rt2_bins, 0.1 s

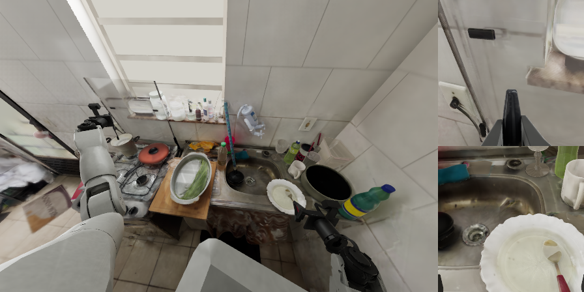R 466 -175 247, 84 34 -42, 35 -93 -7, 89. L 455 1019 368, 74 63 -22, 63 -77 -7, 12. Base. Head 25 46. Camera 128 79 794, 65 30 -70, 43 -90 0

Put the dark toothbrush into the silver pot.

0 128 128 128 128 128 128 3 130 139 125 124 125 134 255 128 128 128 128 128
